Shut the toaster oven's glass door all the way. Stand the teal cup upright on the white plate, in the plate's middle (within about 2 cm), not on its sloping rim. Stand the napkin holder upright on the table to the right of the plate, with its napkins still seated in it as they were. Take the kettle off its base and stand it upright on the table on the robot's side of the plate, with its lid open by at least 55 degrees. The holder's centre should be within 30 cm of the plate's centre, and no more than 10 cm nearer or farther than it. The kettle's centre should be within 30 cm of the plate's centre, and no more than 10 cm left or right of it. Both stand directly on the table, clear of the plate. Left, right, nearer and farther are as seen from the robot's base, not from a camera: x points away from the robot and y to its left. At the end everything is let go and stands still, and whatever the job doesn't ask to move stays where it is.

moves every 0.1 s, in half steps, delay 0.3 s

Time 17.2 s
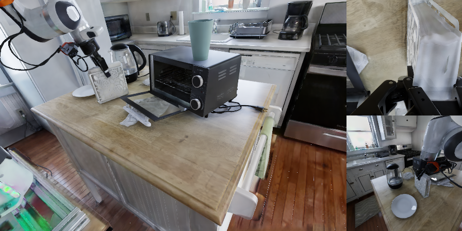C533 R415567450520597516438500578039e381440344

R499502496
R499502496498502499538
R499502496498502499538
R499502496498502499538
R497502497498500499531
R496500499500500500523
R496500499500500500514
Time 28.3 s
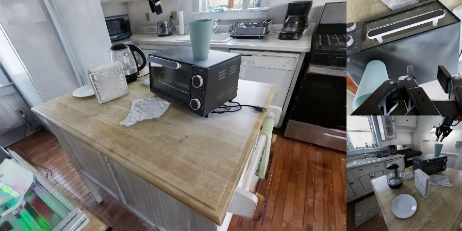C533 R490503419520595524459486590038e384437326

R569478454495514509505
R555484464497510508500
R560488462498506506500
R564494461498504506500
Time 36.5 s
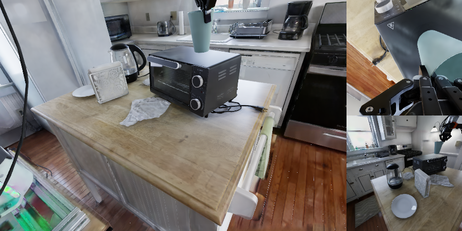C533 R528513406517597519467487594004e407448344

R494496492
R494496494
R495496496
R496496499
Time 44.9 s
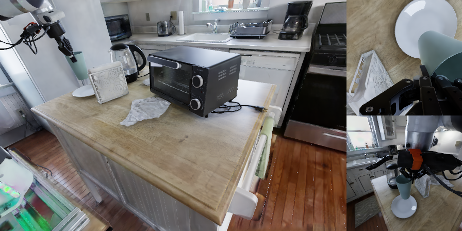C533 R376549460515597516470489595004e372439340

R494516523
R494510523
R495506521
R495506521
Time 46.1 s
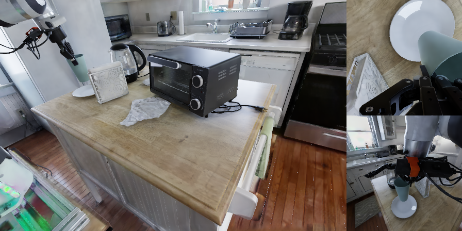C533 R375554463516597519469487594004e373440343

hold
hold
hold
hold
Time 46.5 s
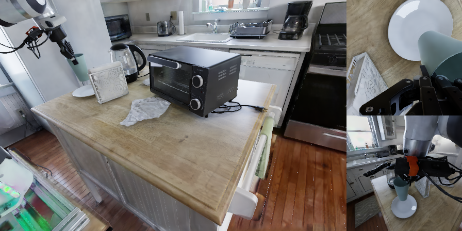C533 R375553464516597520469486594004e373440343

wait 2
R501520498
R503542499
R502562501
R501568504
R499556502
R502548501
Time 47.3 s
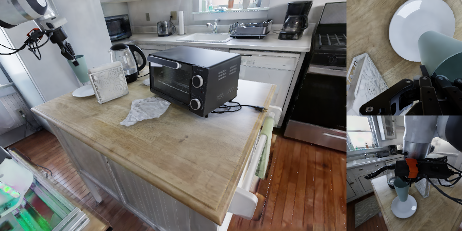C533 R375556463516597518469487594004e373440345

R504538499
R504532499
R505524498
R503522497
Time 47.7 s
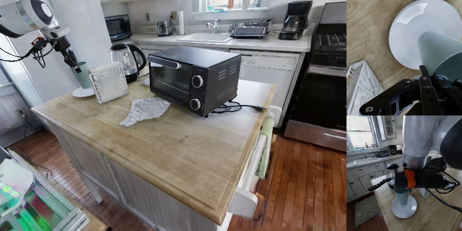C533 R375564464516597517469488594004e375442350

R503520497
R503520497
R504522495
R502522494
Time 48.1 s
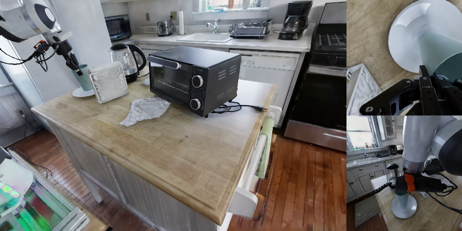C533 R375568464516597518469488594004e375443353

R502518494
R501512496
R501506496
R501502496
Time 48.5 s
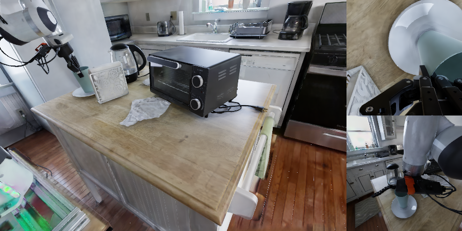C533 R375571464516597518469488594004e376444354

R501502496
R501502496
R502502494
R503500492
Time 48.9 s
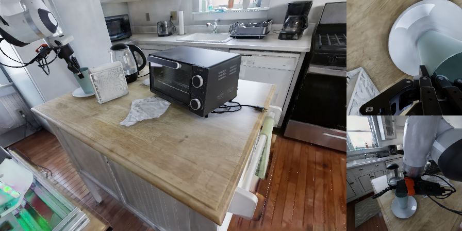C533 R375571464516597518469488594004e376444355

R503500492
R501500492
R501500492
R501500492
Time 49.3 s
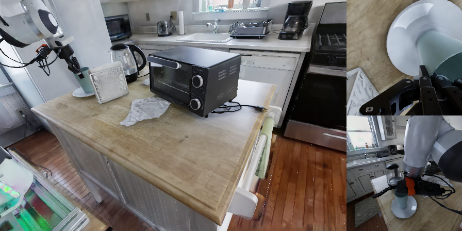C533 R375572465516597519469486594004e376444355

R502500494
R502500494
hold
hold
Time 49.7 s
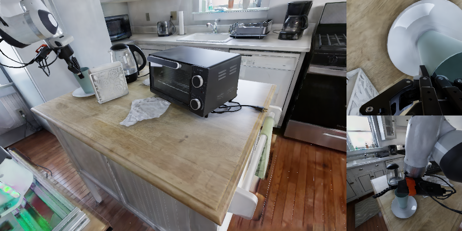C533 R375572464515597520469486594004e376444354

hold
R500500500498500499535
R500500500498500499535
R500500500498500499534
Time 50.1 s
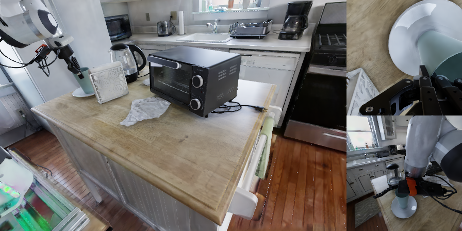C533 R375572464516597519469486594004e376444354

R501498503498500499525
R501496504500500500517
R501496504500500500508
R500496506
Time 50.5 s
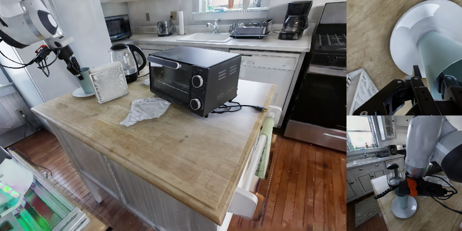C533 R375572463516597519469487594027e376444354

R500496506
R501496504
R501496504
hold
hold
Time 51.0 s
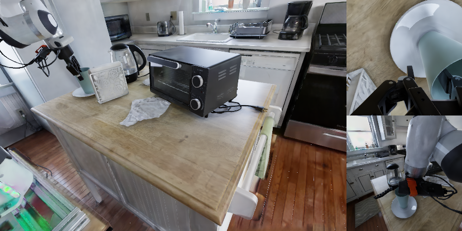C533 R375572463516597519469487594039e376444354

hold
hold
hold
hold
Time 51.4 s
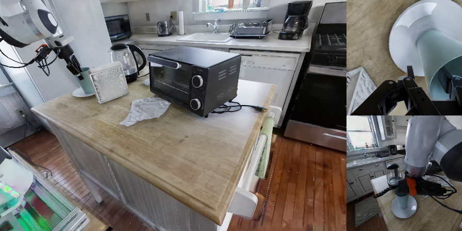C533 R376571464516597519469487594039e376444354

hold
R492468493
R488434487
R489400488498500499500
R495376490499500497500
R524376515499502491509
R549386541496502486509
R572404565495504483516
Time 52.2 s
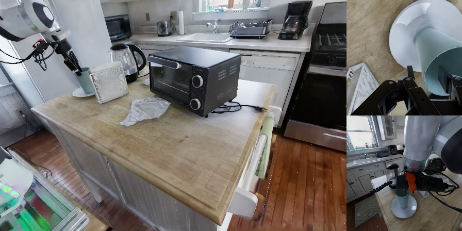C533 R375564464517597518469488594039e375442350

R589416586494504481508
R590436588496502482515
R584454588495502483507
R574466585495502485506
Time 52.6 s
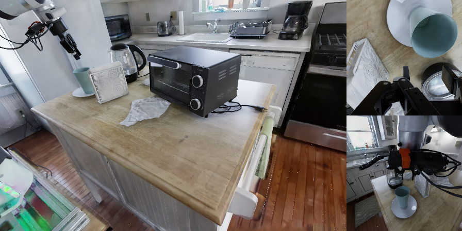C533 R383543469525595516471491595057e374441346

R554482565495500490500
R553484567497500490506
R559482569497500490506
R569476575498500489505
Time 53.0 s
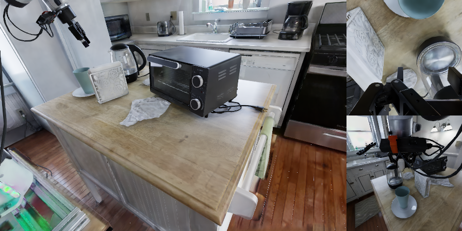C533 R392535478532594514472495596064e376443352

R556482564497500490500
R557488568496500492500
R560492572498498493500
R569490581498498493500
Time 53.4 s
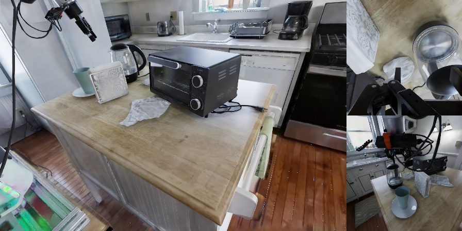C533 R400531485536592513473497596070e378446359

R557496567498498493500
R560500570
R563504575
R570506579
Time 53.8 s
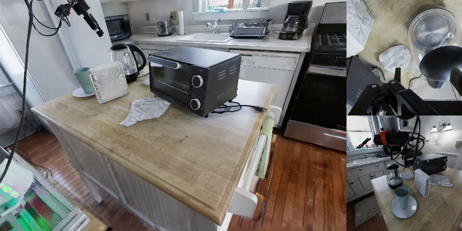C533 R408527493539591512473499596071e380451365

R560508570
R555510566
R549510559
R545508554
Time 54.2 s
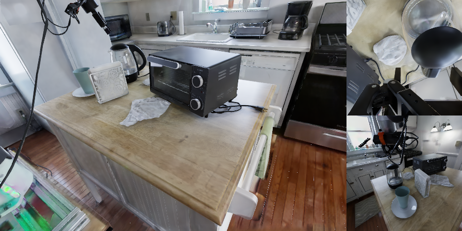C533 R416526501540591511473500596071e382457373

R542508549
R536510542
R532510536
R529510533
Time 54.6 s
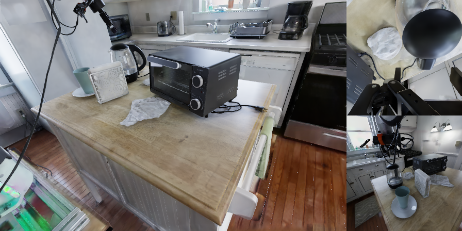C533 R422526507540591511473500596071e384464379

R527510531
R526510528
R526510528
R522510522
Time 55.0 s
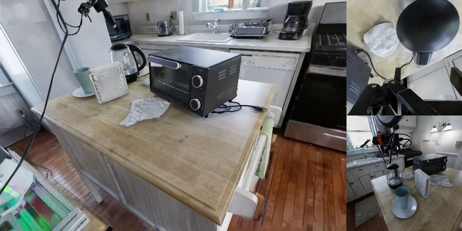C533 R425526510540591511473500596071e385469383

R517510519
R512510515
R511510512
R509510510
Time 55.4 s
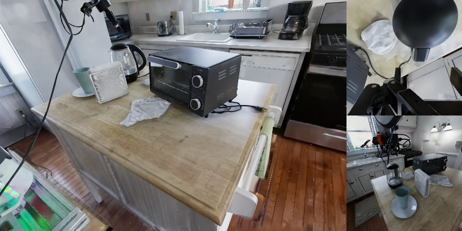C533 R427526513541591511473500596071e385472386

R509510510
R508510507
R506508506
R503504503
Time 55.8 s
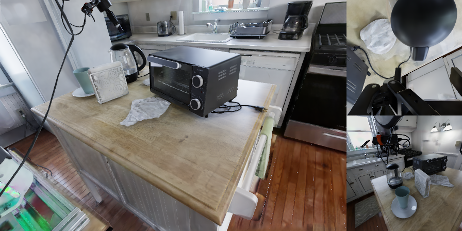C533 R428527513541591511472500596071e386474387

hold
hold
hold
hold
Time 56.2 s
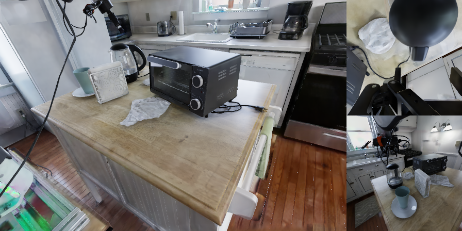C533 R429528514541591511472500596071e386475388

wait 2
R511524504
R525548509
R537570515
R543584521
R542584525
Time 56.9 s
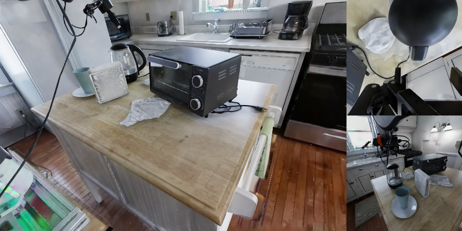C533 R429529514541591511472501596071e386476388

R534576524
R526560524506496502500
R516536520506496500500
R512528519506498500495
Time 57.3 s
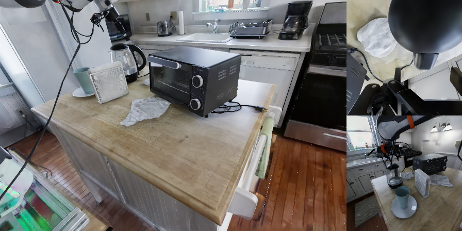C533 R435540515541591509473503596071e388480390

R511524517504498499495
R510524514
R511524517
R511524517
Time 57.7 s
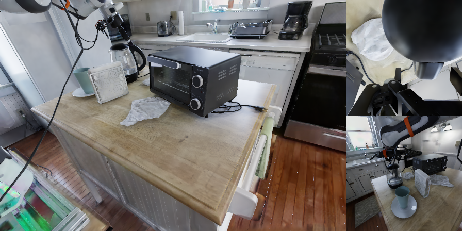C533 R438547516541591510472502596068e390483391

R511522517506498500500
R511522517506498500500
R511520517506498500500
R508514513
